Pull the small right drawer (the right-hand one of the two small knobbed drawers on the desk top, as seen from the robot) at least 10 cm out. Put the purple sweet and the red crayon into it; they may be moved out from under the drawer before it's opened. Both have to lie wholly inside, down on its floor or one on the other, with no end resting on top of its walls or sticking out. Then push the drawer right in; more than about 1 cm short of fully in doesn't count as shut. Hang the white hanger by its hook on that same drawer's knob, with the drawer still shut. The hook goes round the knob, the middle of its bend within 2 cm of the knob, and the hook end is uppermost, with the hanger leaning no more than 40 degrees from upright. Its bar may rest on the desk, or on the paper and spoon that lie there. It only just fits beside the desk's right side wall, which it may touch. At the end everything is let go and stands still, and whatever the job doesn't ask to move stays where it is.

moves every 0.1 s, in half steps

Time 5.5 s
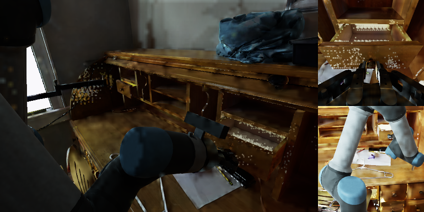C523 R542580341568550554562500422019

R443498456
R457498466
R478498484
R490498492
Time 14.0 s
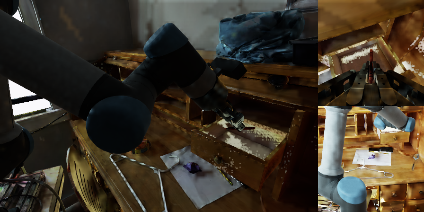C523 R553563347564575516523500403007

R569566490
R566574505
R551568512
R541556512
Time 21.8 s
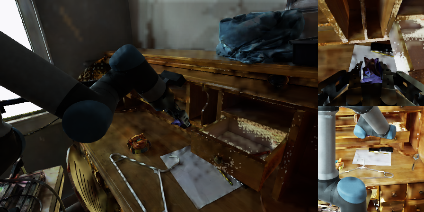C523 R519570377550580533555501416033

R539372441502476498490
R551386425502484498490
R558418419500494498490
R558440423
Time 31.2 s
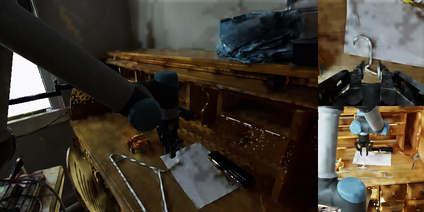C523 R506609381500600500557500418028

hold
R500516498
R500532498
R498562498
R495578497
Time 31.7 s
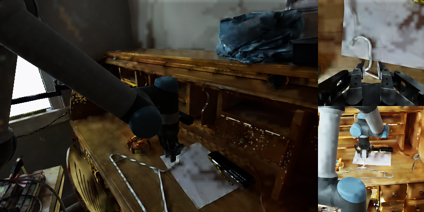C523 R506616381500600500557500418028

R493572497
R495552497
R498532498
R498528498
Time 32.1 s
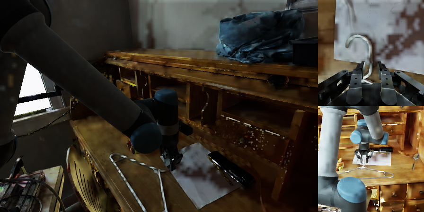C523 R506625381500600500557500418028

R498516498
R500508498
R500502500
hold
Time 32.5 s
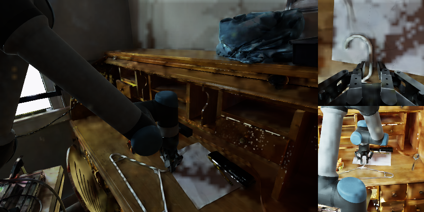C523 R505626381500600500557500418028

R498502498500498500472
R500502498500498500472
R500502498500498500473
R502500500500500500489
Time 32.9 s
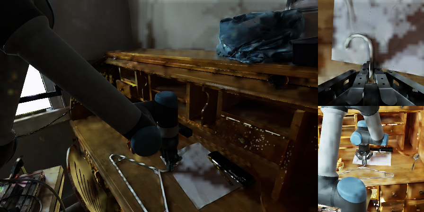C523 R505626380500600500558500418007

R500500500500500500493
R500500500500500500493
R500500500500500500493
hold
R499486496503500495493
R498472492508500490493
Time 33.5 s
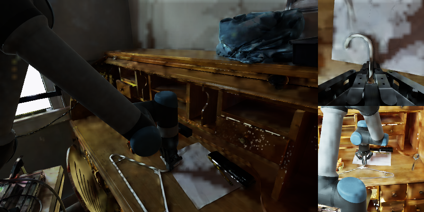C523 R505625380501600501558500418007

R499438484514500479493
R500416480521500471493
R512400469526498464493
R523402461527498462493
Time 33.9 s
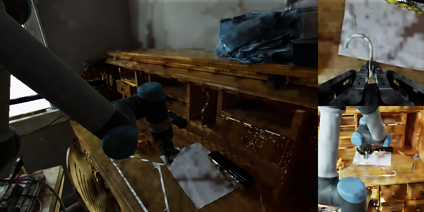C523 R506611376518597513558500419007

R550408443530496457493
R568412432534496453493
R586420420537496450493
R590422419539496450493
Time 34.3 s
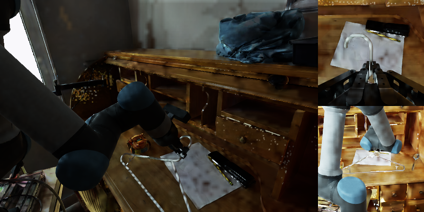C523 R519596364545583534560500420007

R592430419535496452493
R592434421534496455493
R587454434526496466493
R583466443519498474493
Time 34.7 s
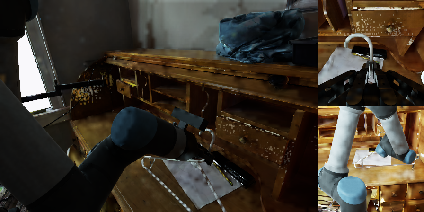C523 R535586350562561549562501421007

R581488458509498486493
R584498461505500493493
R570506474
R553506481
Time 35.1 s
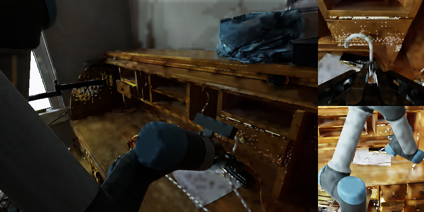C523 R548585344565557551562500421007

R525504491
R511500496
hold
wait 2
R511500506
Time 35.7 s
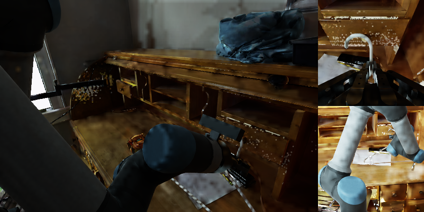C523 R551586343565557551562500421007

R520500510
R532504516
R534504518
R532510516
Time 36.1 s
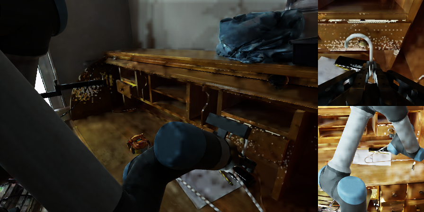C523 R556586346565556551562500422007

R525512515
R514518509
R507520507
R500514502
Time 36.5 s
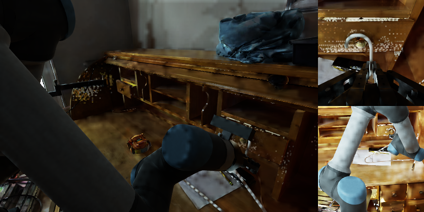C523 R558589347565556551562500422007

R500506502
hold
hold
R500502502500500500521
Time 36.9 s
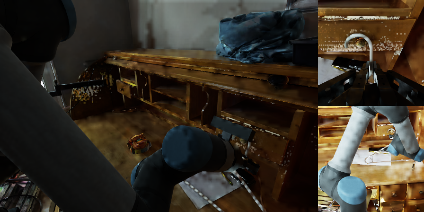C523 R558589347565556551562500422007

R500502502500500500521
R500502502500500500521
R500500500500500500510
hold
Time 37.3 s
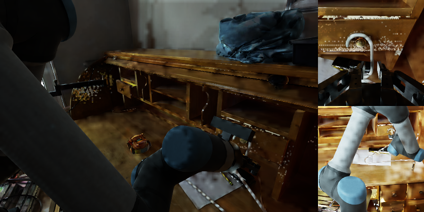C523 R558589347565556551562500422028

hold
R493492493
R485486487
R464466470
R447454457
R435442450500500500540
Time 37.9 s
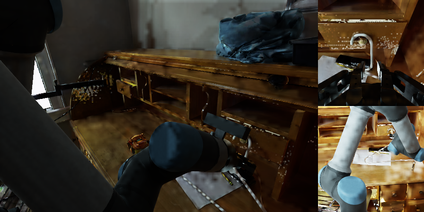C523 R552584342565557551562500422028

R435442450500500500540
R452454461500500498540
R464466470500500498540
R483484487500500500530
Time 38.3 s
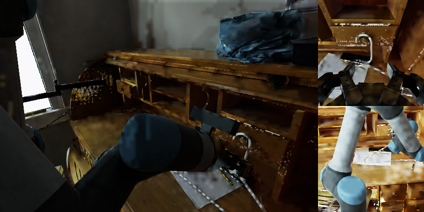C523 R544577335565556551562500422074

R491492494500500500518
R498498500500500500505
hold
hold
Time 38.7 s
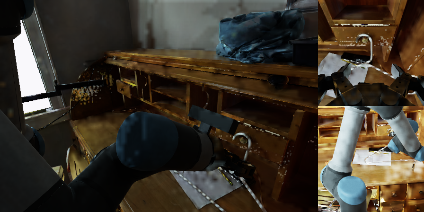C523 R543576335565556551562500422085

hold
hold
hold
hold
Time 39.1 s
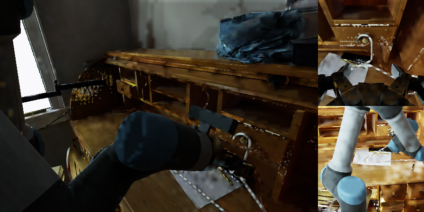C523 R543576335565556551562500422085

hold
hold
hold
hold
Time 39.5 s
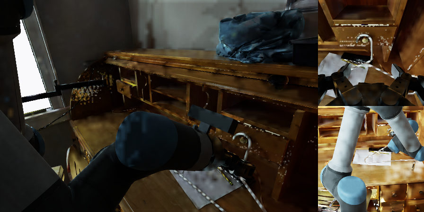C523 R543576335565556551562500422085

hold
hold
hold
hold
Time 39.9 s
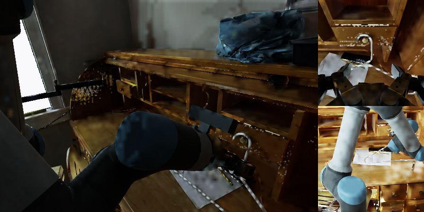C523 R543576335565556551562500422085

done
